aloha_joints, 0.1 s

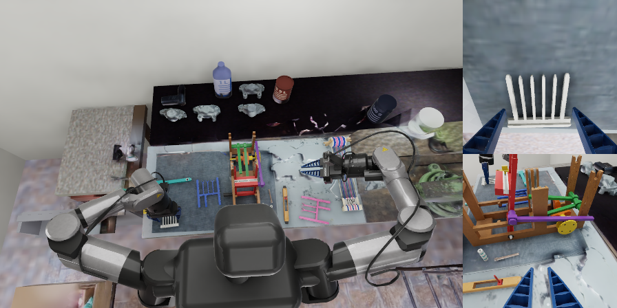R joints -57 -102 74 -83 8 -72 -21, 349 -294 152, 15 85 -50, 98 -18 0, 16. L joints -69 90 -76 -128 -82 -75 -146, 208 275 21, -22 -2 -98, 7 -100 0, 73. Camera 21 -1 1133, 39 -1 -92, -6 -100 -2
[-1.213, 1.575, -1.322, -2.230, -1.431, -1.306, -2.547, 0.72, -0.992, -1.777, 1.290, -1.456, 0.134, -1.263, -0.362, 0.15]

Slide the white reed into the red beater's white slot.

[-1.199, 1.568, -1.332, -2.229, -1.447, -1.294, -2.547, 0.73, -0.992, -1.777, 1.290, -1.456, 0.134, -1.263, -0.362, 0.15]
